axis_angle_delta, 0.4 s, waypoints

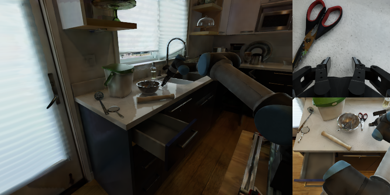R 909 -408 23, 50 10 -86, 24 -97 3, 44. Camera 156 657 393, 63 -68 -36, -74 -67 -2

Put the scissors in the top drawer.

position: -5.7 6.6 2.3; rotation: 0.25 -0.90 -0.35 15.5; gripper: 3.2
